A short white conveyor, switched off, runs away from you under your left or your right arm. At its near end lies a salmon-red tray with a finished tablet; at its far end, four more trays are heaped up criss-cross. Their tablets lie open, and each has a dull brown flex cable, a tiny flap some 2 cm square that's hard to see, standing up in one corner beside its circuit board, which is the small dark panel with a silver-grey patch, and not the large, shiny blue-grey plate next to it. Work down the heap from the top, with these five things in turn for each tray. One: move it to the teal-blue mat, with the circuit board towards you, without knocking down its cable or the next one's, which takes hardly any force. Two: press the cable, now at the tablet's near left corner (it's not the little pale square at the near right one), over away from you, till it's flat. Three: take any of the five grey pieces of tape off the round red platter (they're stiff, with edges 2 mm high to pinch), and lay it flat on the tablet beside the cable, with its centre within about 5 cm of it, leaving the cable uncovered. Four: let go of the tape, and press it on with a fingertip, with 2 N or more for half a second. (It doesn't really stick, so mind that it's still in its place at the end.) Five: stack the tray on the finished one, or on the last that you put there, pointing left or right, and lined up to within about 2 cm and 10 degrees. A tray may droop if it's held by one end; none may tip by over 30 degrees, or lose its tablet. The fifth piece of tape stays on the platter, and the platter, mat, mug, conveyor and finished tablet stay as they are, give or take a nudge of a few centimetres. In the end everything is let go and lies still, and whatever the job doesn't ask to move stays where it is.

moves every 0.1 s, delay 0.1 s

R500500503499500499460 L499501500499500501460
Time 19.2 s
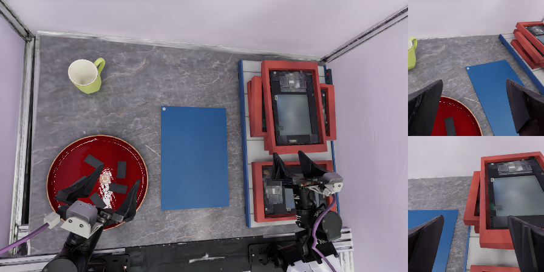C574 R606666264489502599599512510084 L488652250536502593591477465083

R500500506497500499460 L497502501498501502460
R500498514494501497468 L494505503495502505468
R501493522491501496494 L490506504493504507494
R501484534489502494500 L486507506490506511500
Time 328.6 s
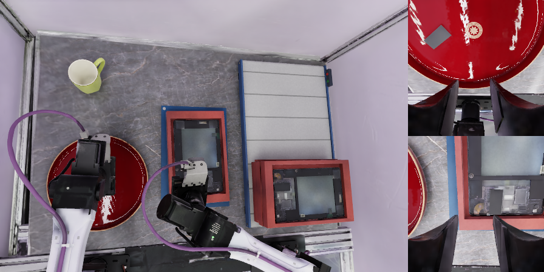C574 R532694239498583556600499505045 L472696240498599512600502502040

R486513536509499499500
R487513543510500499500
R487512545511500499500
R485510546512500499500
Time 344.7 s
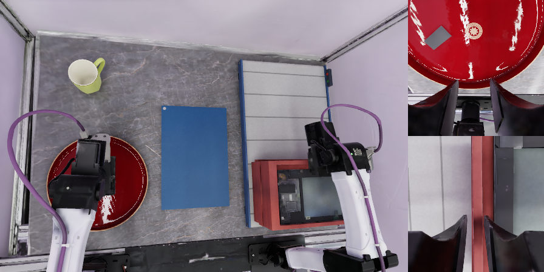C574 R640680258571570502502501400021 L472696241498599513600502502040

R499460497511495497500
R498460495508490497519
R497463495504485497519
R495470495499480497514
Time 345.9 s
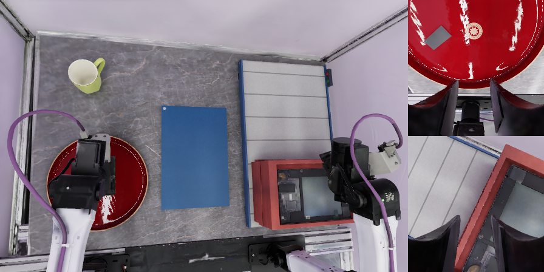C574 R637658258569563536546500411039 L472696241498599513600502502040

R492503500498492503500
R493504499499494503500
R493504499500496504500
R493504499500496504500
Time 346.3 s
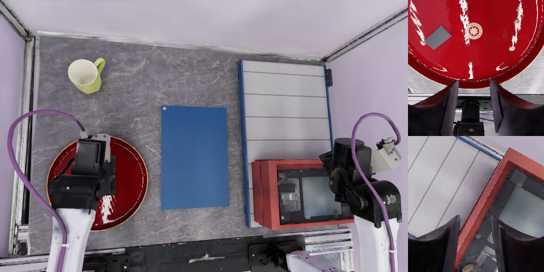C574 R637657258568563538551497414039 L472696241498599513600502502040

R493504499501497504500
R494503499501497504500
R496501499501498503500
R498500500
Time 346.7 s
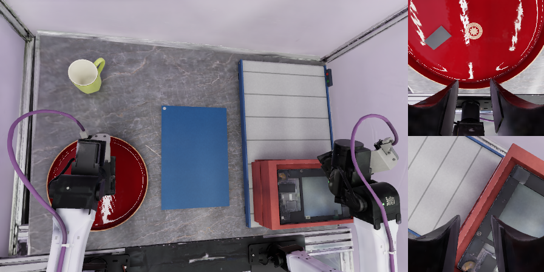C574 R636658258565565540553498415039 L472696241498599513600502502040

hold
hold
hold
hold
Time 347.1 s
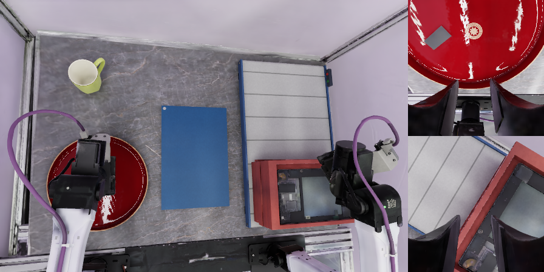C574 R635658258563566541554500416039 L472696241498599513600502502040

hold
hold
hold
hold
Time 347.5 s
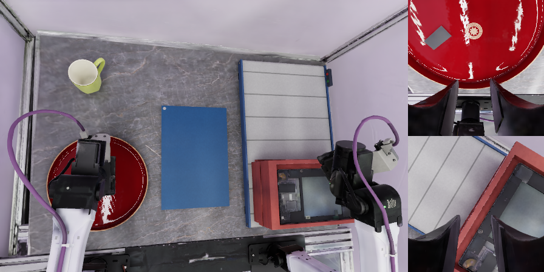C574 R635658258563566541554500416039 L472696241498599513600502502040

hold
hold
hold
hold
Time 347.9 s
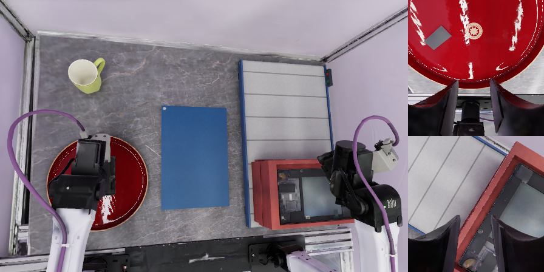C574 R635658258563566541554500416039 L472696241498599513600502502040

hold
hold
hold
hold
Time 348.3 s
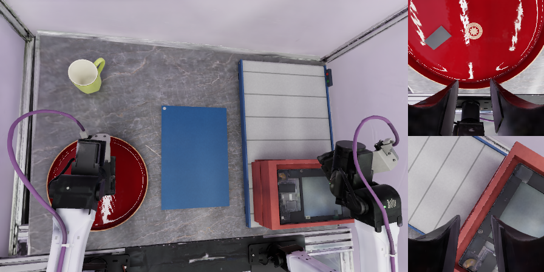C574 R635658258563566541554500416039 L472696241498599513600502502040

done
